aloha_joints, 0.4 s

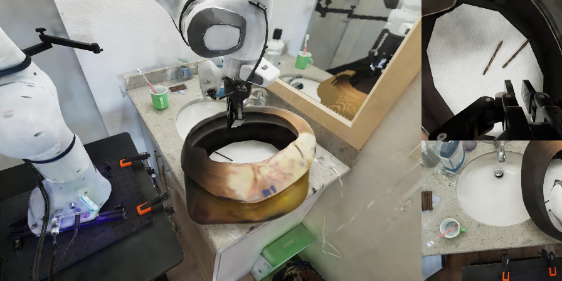R joints -1 -9 -15 -140 -3 130 10, 443 -129 167, -2 1 -100, 42 91 0, 16. Camera 128 -498 565, 40 60 -69, 85 -52 3
[-0.016, -0.157, -0.267, -2.439, -0.061, 2.270, 0.172, 0.18]

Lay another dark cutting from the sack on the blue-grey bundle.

[-0.026, -0.086, -0.289, -2.431, -0.047, 2.353, 0.133, 0.18]
